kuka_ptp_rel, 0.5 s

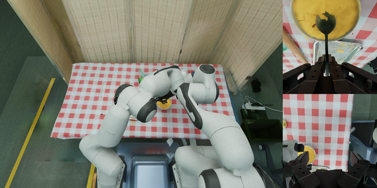R joints 0 -41 1 -154 1 113 44, 329 -243 309, 0 0 -100, -100 -3 0, 85. L joints -38 39 -8 -92 29 96 -19, 464 -66 109, -6 64 -76, -100 -10 0, 5. Camera -182 40 1256, 51 1 -86, 2 -100 0

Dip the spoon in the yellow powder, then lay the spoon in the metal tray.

R: PTP_REL {A1 0.19, A2 0.08, A3 -0.11, A4 0.11, A5 -0.08, A6 -0.02, A7 0.13}
L: PTP_REL {A1 10.17, A2 -18.04, A3 0.16, A4 -24.77, A5 -5.63, A6 23.29, A7 12.36}
L: GRIP(0.1)
